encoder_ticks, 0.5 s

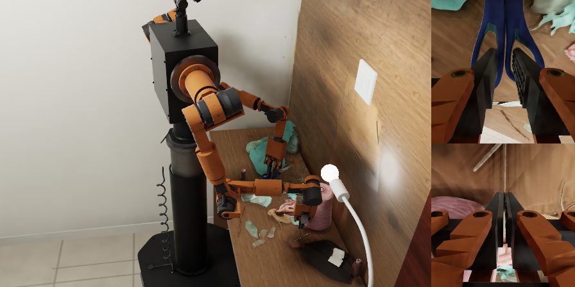R joints 108 -92 -69 -74 8 89 94, 397 -287 40, 11 26 -96, -92 40 1, 2. L joints -113 -109 146 -58 -18 87 -88, 389 12 77, -14 -8 -99, 51 -86 0, 16. Torso joints 120. Base. Camera -343 -1446 1359, 25 79 -56, 95 -30 0
3275,1000,1264,1211,2144,3057,3116,2,765,804,3713,1384,1845,3040,1051,16,120,0,0,2048

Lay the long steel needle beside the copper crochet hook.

3270,982,1264,1137,2155,3116,3133,1,794,829,3734,1255,1855,3126,1009,0,120,0,0,2048
